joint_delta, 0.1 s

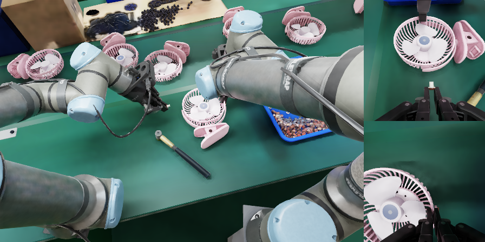R joints -57 -96 -124 -49 96 15, 432 -149 72, -3 9 -100, 31 -94 -10, 6. L joints -85 -80 -143 -41 58 76, 358 58 105, 12 -55 -83, -96 -27 4, 11. Camera -76 -102 738, 51 12 -85, 12 -99 -7

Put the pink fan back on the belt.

R500500500500500500494 L384416548570625366489
